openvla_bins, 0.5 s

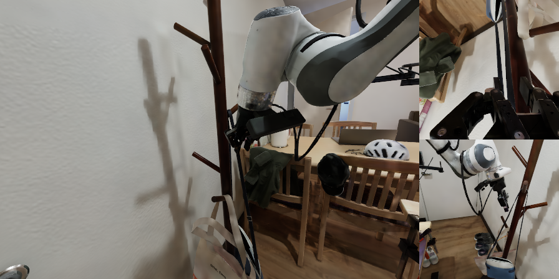R 107 29 495, -2 72 69, -93 25 -28, 33. Camera 477, -9 -97 -24

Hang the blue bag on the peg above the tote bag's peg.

127 131 137 127 127 128 0
